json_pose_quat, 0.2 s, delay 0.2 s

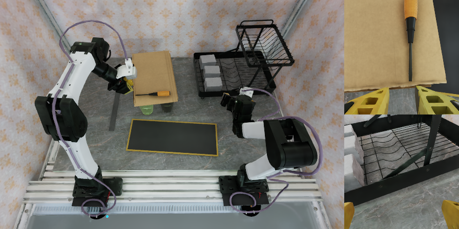R 384 -330 95, 88 -23 -41, -29 -95 -9, 96. L 374 164 211, 3 -60 -80, -100 -4 -1, 29. Camera -131 -2 854, 49 -1 -87, -2 -100 0
{"right": {"position": [0.384, -0.330, 0.095], "rotation": [0.044, 0.826, -0.146, 0.543], "gripper": 0.096}, "left": {"position": [0.374, 0.164, 0.211], "rotation": [0.217, 0.684, -0.658, 0.230], "gripper": 0.029}}

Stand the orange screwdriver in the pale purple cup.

{"right": {"position": [0.384, -0.330, 0.096]}, "left": {"position": [0.362, 0.153, 0.221], "rotation": [0.249, 0.659, -0.672, 0.230]}}
